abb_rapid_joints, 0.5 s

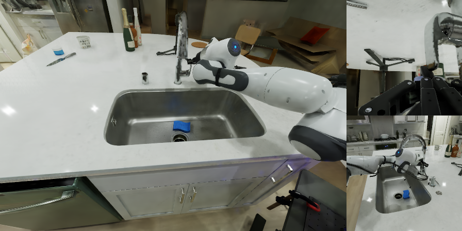R joints 1 73 -39 -41 47 165 -11, 947 -270 130, 80 -31 -51, 36 93 0, 0. Camera 452 422 474, 48 -55 -68, -72 -69 4
MoveAbsJ [1.1,73.1,-38.6,-41.0,47.3,165.4,-11.4], vmax, fine, tool0;
g_MoveTo 0.0;

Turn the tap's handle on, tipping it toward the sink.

MoveAbsJ [5.9,63.8,-30.4,-59.9,51.8,175.9,-23.5], vmax, fine, tool0;
g_MoveTo 0.2;
